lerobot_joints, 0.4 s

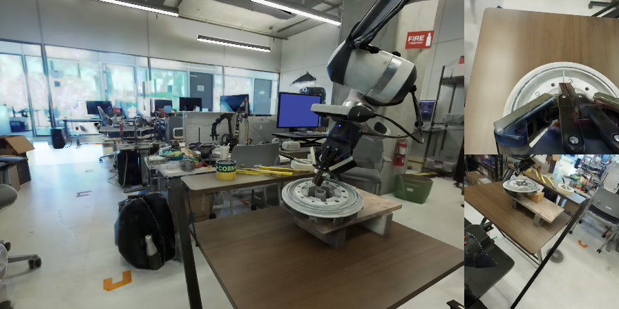R joints 22 45 -29 -94 62 115 44, 663 96 179, -1 56 -83, 99 12 7, 3. Camera 243 530 358, 89 -40 -20, -40 -91 2
{"j1.pos": 21.6, "j2.pos": 45.0, "j3.pos": -28.9, "j4.pos": -94.3, "j5.pos": 61.9, "j6.pos": 115.2, "j7.pos": 43.6, "grip.pos": 4}

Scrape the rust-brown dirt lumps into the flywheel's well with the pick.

{"j1.pos": 17.5, "j2.pos": 50.4, "j3.pos": -25.3, "j4.pos": -89.2, "j5.pos": 66.4, "j6.pos": 112.6, "j7.pos": 42.3, "grip.pos": 0}
